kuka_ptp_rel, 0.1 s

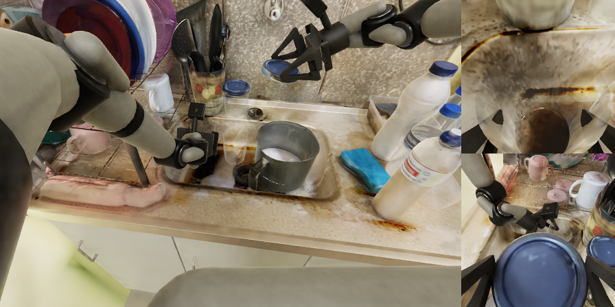R joints -96 31 -105 -56 90 -21 -74, 556 -59 239, -5 88 -47, 100 7 3, 84. L joints -80 15 -128 -68 128 -30 13, 601 138 -20, 82 -14 -56, -17 -99 -1, 72. Torso joints 602. Base. Camera 65 60 462, 70 -2 -72, -1 -100 1

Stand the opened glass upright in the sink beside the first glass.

R: GRIP(68.1)
L: PTP_REL {A1 0.80, A2 -0.52, A3 0.00, A4 0.51, A5 0.00, A6 -0.22, A7 0.00}
L: GRIP(54.6)
